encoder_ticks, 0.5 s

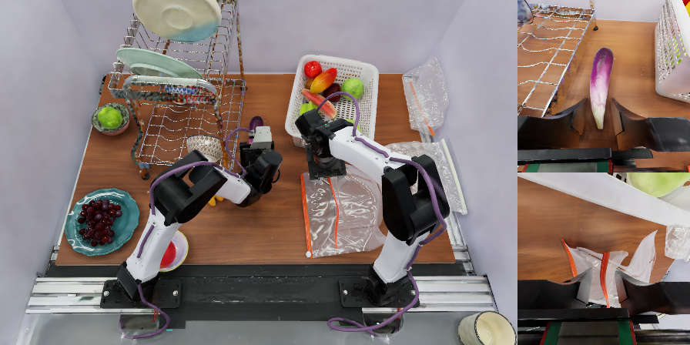R joints 27 102 73 -52 20 22, 308 -196 74, 28 -24 -93, 3 -97 25, 44. L joints -47 129 65 38 -49 -19, 433 12 19, 95 8 -29, 8 -100 -1, 46. Camera -171 13 954, 49 -1 -87, 0 -100 1
2359,3210,2879,1453,2272,2300,44,1509,3515,2785,2485,1488,1830,46

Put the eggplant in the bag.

2359,3208,2881,1454,2272,2300,0,1509,3515,2785,2485,1488,1830,3
